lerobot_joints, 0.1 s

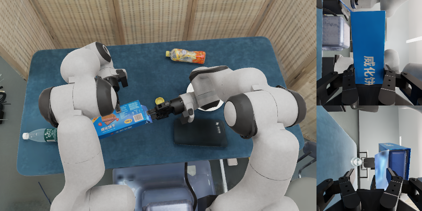R joints 0 36 13 -124 77 92 67, 387 100 137, -38 92 1, 1 0 100, 60. L joints 9 45 -1 -91 -18 47 32, 373 230 201, -93 -38 1, 0 0 100, 42. Camera -16 55 1151, 41 1 -91, 4 -100 1
{"right_j1.pos": 0.3, "right_j2.pos": 36.3, "right_j3.pos": 12.6, "right_j4.pos": -123.7, "right_j5.pos": 76.7, "right_j6.pos": 92.3, "right_j7.pos": 67.1, "right_grip.pos": 70, "left_j1.pos": 9.3, "left_j2.pos": 44.7, "left_j3.pos": -0.8, "left_j4.pos": -90.8, "left_j5.pos": -18.3, "left_j6.pos": 46.9, "left_j7.pos": 31.9, "left_grip.pos": 50}

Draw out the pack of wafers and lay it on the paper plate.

{"right_j1.pos": 0.2, "right_j2.pos": 32.7, "right_j3.pos": 13.2, "right_j4.pos": -125.6, "right_j5.pos": 77.7, "right_j6.pos": 92.0, "right_j7.pos": 68.7, "right_grip.pos": 71, "left_j1.pos": 9.3, "left_j2.pos": 44.7, "left_j3.pos": -0.8, "left_j4.pos": -90.8, "left_j5.pos": -18.3, "left_j6.pos": 47.0, "left_j7.pos": 31.9, "left_grip.pos": 3}
